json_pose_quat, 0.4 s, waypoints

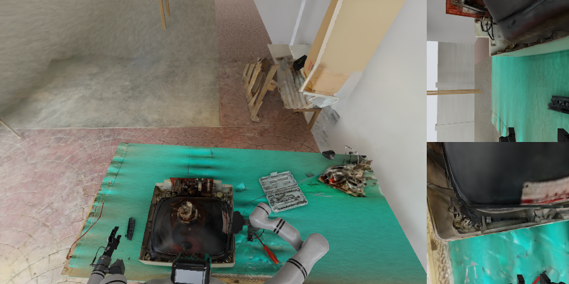R 318 -244 156, 6 0 -100, 99 -11 5, 25. L 290 443 131, 94 3 -33, -33 -1 -94, 61. Camera -59 -62 1310, 65 3 -76, 6 -100 2
{"right": {"position": [0.318, -0.244, 0.156], "rotation": [0.017, 0.745, 0.667, 0.021], "gripper": 0.025}, "left": {"position": [0.290, 0.443, 0.131], "rotation": [0.416, -0.584, 0.568, -0.404], "gripper": 0.061}}

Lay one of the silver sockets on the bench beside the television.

{"right": {"position": [0.272, -0.163, 0.148], "rotation": [0.028, 0.716, 0.697, 0.029], "gripper": 0.024}, "left": {"gripper": 0.062}}
